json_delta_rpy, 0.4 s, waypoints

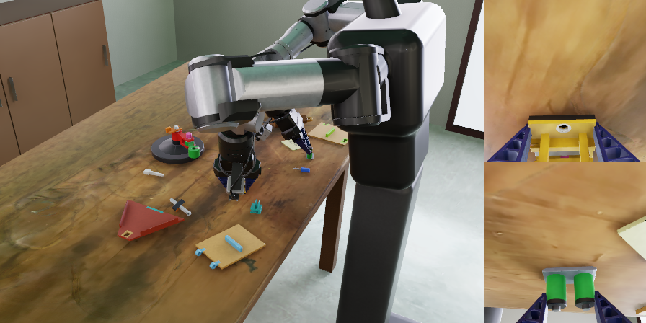R 214 -151 25, -47 -17 -87, 35 -94 0, 36. L 312 125 14, 12 -22 -97, 91 42 1, 48. Camera -241 1130 788, 40 -76 -51, -88 -47 0

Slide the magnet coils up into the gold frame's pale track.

{"right": {"position": {"x": 1.8, "y": 9.2, "z": 25.2}, "rotation": {"roll": 0.2, "pitch": -0.8, "yaw": -2.8}, "grip": 0.00}, "left": {"position": {"x": 0.0, "y": 0.0, "z": 0.1}, "rotation": {"roll": 0.1, "pitch": 0.0, "yaw": 0.0}, "grip": 0.03}}
